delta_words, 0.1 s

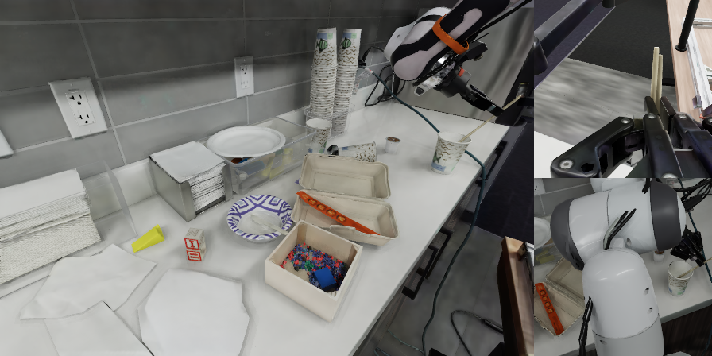R 624 223 690, 79 46 -40, -44 0 -90, 9. Camera 430, 0 54 84, 100 0 0

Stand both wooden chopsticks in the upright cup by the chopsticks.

R left 7 down 27 away 4 tipaway 1 cw 1 tipleft 1 close 8
